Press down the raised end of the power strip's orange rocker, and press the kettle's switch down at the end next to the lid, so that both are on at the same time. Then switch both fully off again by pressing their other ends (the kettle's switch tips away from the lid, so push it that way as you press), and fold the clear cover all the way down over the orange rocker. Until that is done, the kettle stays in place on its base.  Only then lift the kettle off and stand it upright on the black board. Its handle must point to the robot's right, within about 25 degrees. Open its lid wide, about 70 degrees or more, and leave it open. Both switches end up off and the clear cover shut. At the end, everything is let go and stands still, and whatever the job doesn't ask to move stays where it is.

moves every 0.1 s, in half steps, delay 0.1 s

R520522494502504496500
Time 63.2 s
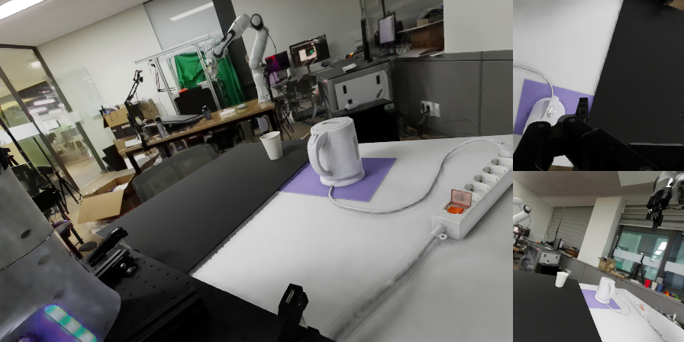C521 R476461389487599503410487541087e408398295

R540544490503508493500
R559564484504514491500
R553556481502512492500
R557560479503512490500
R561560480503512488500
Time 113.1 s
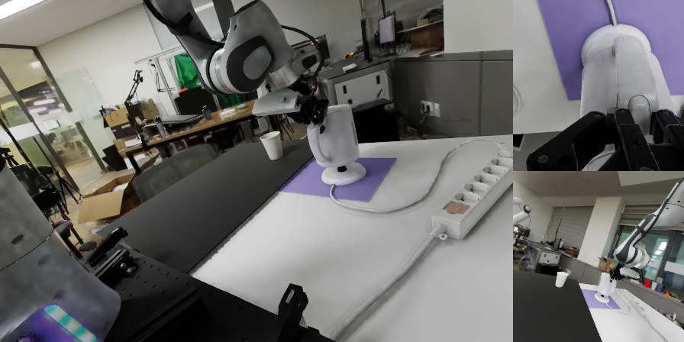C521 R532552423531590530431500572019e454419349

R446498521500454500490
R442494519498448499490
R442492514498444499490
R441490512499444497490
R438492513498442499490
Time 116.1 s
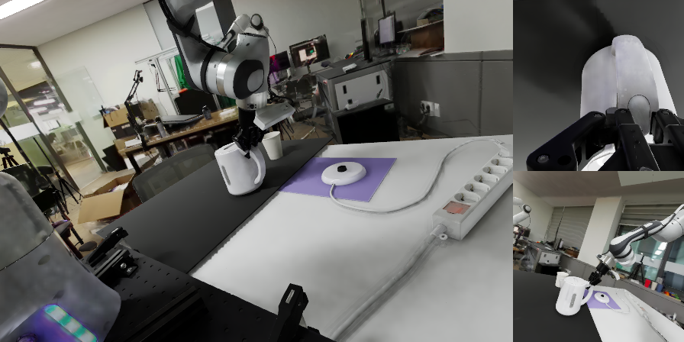C521 R478563446469590529429498429019e478434336

R504518511
R502522510
R501522512
R500520509
R501520507
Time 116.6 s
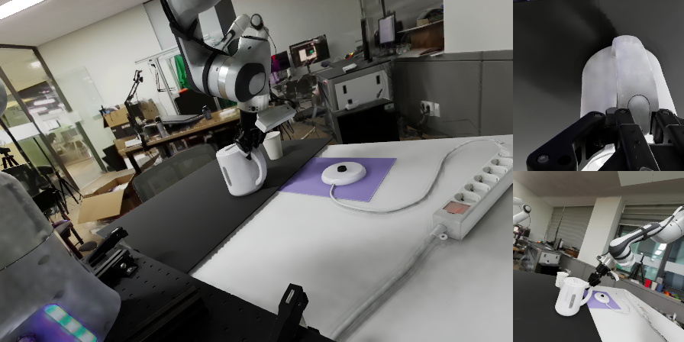C521 R478564447469590530429499429019e478435337

R500518504
R500518504
R500518504
R500518504
R499518502
R497516501
R496514498
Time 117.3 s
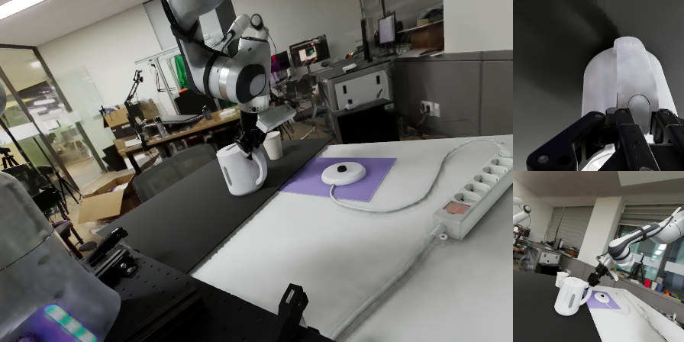C521 R479564448470590530430501429019e478436337

R495514496
R494512495
R495512493
R495512493
R495512493
R495512493
R495512493
R495512493
R495512493498500504536
R495512493498500504536
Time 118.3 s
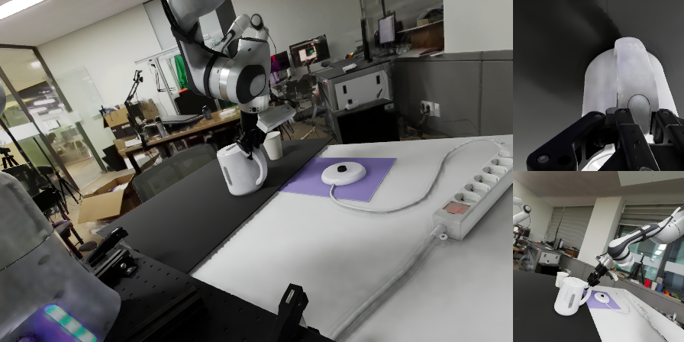C521 R479565448470591530430501428019e478436338

R495512493498500504535
R497504496499500502527
R503494499500500500518
R506488501501500498510
R504486500
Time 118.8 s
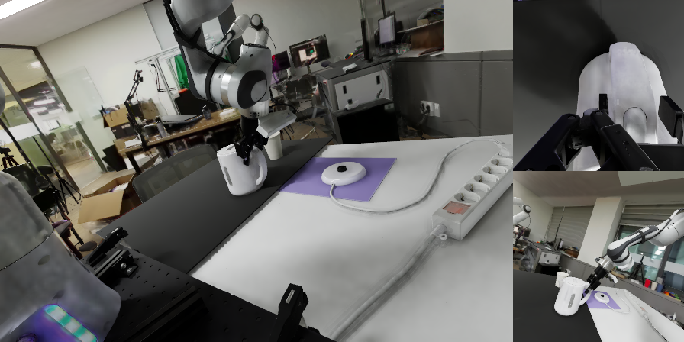C521 R478568447469590530430500428054e479438338

R501488498
R499490497
R497490496
R497492496
R496494494
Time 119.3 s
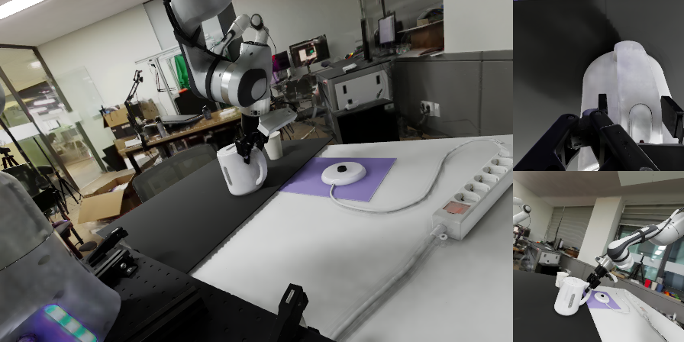C521 R479566448470590530431501428054e479437338

R495498491
R495500491
R496454494499500502533
R498406495499502502533
R494390499496512505531
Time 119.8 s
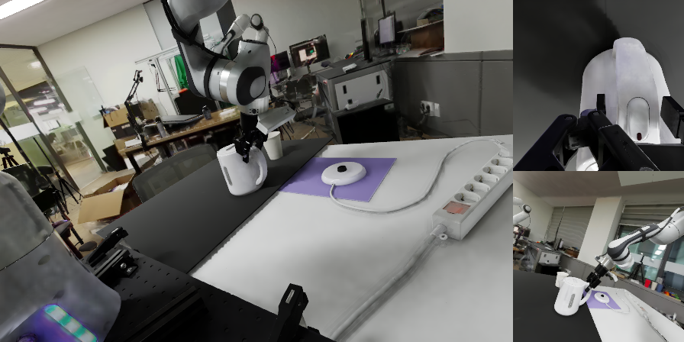C521 R478563449470590531431502427066e477434337

R487392500490522506522
R479426501483534507513
R474456503480544508505
R472478508478550509500
R472488513477554511500
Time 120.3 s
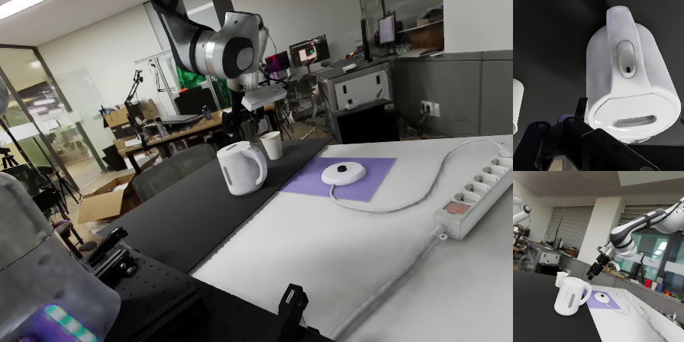C521 R475548450472591530420495441087e471425336

R476492517478556509500
R479492521480556510500
R480490524480558508500
R482488524480558508500
R483488527481558507500
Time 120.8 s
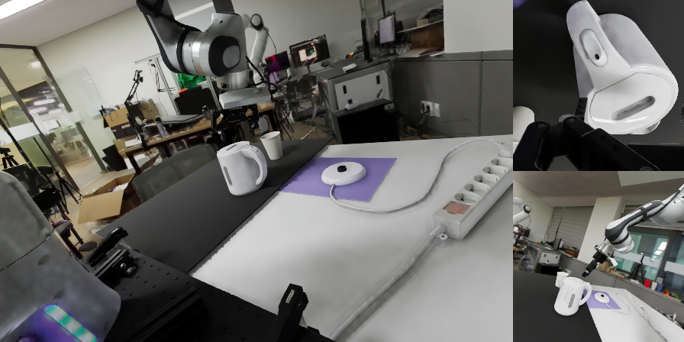C521 R470547452475593526406483471087e463421341

R483488530481558507500
R484488532483558507500
R484490532482558509500
R483492532482558509500
R481494531481556511500
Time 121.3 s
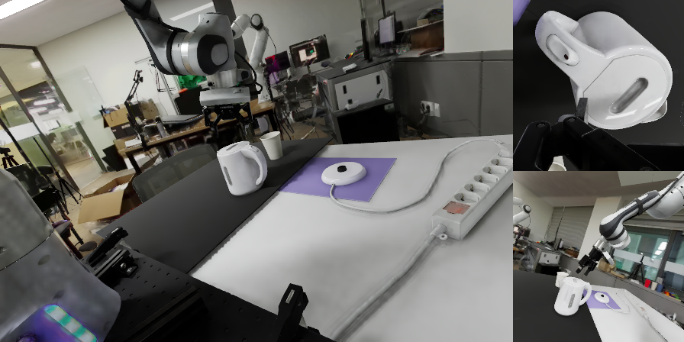C521 R466546456480595523403478505087e456418347

R470496534479556512500
R464498538479554512500
R472498531484542510500
R472500531484538510500
R474504525486536511500
